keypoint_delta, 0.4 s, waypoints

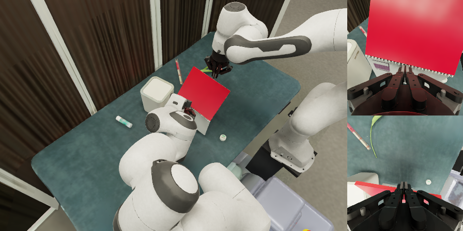R 189 808 720, -5 100 -2, 86 3 -51, 1. L 75 934 613, 45 66 60, 84 -8 -54, 1. Camera 1107, 0 85 53, 100 0 0

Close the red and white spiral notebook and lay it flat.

R489518491514501500506500505 L499513499495501502503500497
